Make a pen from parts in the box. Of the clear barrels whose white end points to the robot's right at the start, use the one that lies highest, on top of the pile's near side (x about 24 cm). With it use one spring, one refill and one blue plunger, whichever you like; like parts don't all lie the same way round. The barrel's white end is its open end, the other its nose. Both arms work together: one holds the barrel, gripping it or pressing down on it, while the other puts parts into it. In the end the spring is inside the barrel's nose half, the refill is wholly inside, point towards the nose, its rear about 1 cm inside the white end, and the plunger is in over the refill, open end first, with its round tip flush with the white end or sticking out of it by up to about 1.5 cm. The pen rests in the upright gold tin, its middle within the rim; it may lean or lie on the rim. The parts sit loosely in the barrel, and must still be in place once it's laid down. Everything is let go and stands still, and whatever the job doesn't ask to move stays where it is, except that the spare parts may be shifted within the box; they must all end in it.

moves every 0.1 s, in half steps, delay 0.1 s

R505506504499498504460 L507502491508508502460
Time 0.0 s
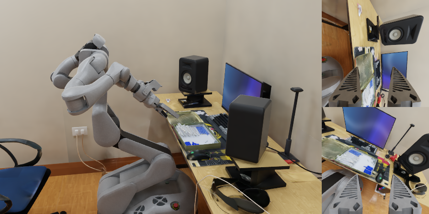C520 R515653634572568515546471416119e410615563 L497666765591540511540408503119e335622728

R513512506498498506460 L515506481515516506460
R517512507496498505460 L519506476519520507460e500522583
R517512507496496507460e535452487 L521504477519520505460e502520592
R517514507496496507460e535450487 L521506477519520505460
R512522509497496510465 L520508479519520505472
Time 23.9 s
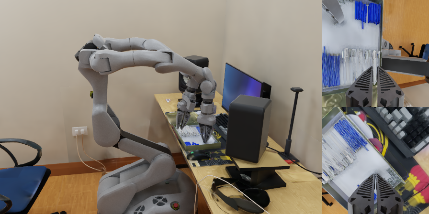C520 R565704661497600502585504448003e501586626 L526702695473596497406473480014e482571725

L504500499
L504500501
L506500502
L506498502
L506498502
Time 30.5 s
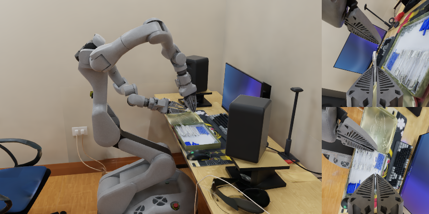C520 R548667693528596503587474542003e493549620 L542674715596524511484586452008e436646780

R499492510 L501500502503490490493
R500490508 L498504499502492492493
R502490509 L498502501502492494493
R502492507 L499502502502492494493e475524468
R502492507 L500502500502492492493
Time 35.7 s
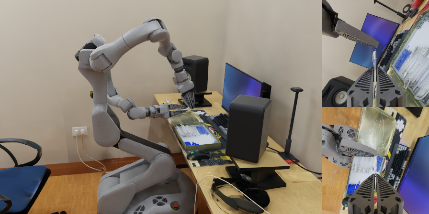C520 R547665700532595495586473542003e494548632 L543672718595504531510590458008e422659760

R499500504486504492500
R499498504488504492500
R499496502486504492500
R499498504484504491500
R499498504486504492500e478498566
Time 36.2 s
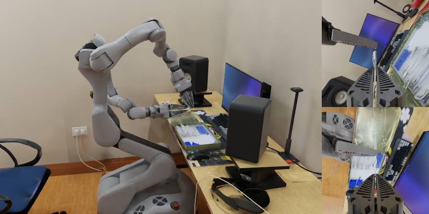C520 R546664700538590481586472542003e492550648 L543672718595504531510590458008e422659760

R499498504486504492500e474498565
R501494504484504491500
R501494502489504495500
R502498501
R502500499
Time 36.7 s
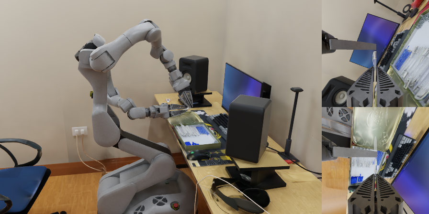C520 R545664702542586470587472542003e488551661 L543672718595504531510590458008e422659760

R502502501
hold
R502502501
R502500501
Re494494507
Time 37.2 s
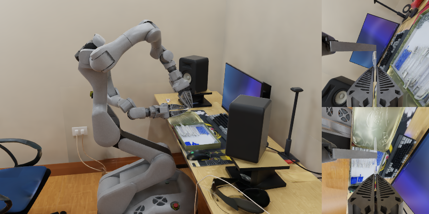C520 R545665702542586470587472542003e488552662 L543672718595504531510590458008e422659760

Re495494505
R504498499
hold
hold
R502498499500500500514
R502498501500500500512
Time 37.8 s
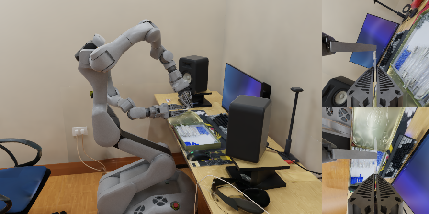C520 R545665702542586470587472542005e487551663 L543672718595504531510590458008e422659760

R500498500500500500508
hold
hold
hold
R494492498
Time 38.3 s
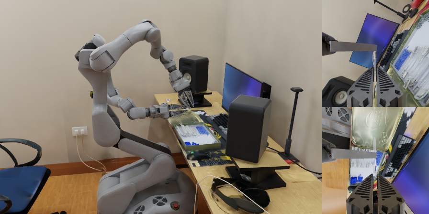C520 R546664702542586470586472542014e487551663 L543672718595504531510590458008e422659760

R492482498
R494472490
R497468481
R502470471
R507472469
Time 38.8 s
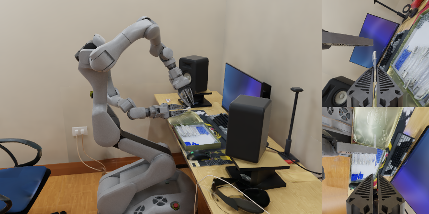C520 R545659699542585470586472542014e486546660 L543672718595504531510590458008e422659760

R503482480
R502492492
hold
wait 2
R503510503503500503500e505506497
R516538509512504509500e519520484
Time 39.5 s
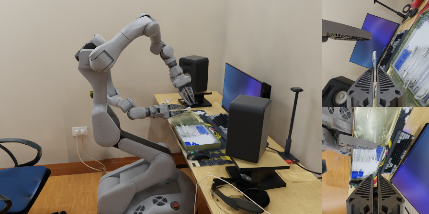C520 R546657696542586470587472542014e487544656 L543672718595504531510590458008e422659760

R535574510522510518500e534542468
R551602510530514525500e546562454
R560618502534516528500e548576445
R566624487534516528500e546586438
R567620469531514523500e538588436
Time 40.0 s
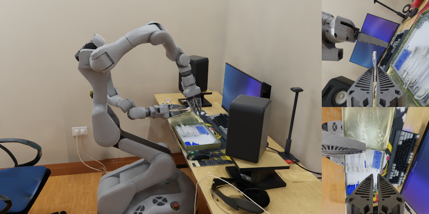C520 R558677697524596487594480528014e494554647 L543672718595504531510590458008e422659760

R560606454527512516500e529580440
R544584454520508512500e518564451
R525554468511506507500e510542470
R510526486505502504500e503522488
R501510496
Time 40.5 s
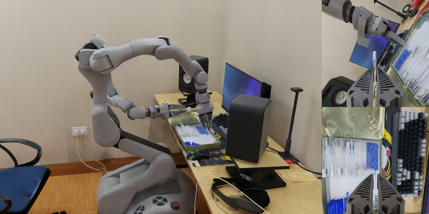C520 R570696688513599502597487519014e500569635 L543672718595504531510590458008e422659760

R501504498
hold
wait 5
R500506500500500500494
R500512500500500500494
R502514501
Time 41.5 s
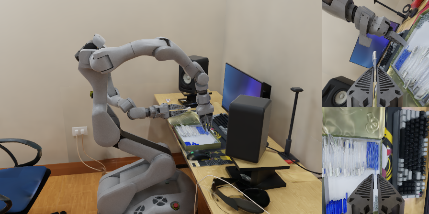C520 R570697687513599502597487519009e500570635 L543672718595504531510590458008e422659760

R504512501
R504508501
R502508501
R504508501
R504508499
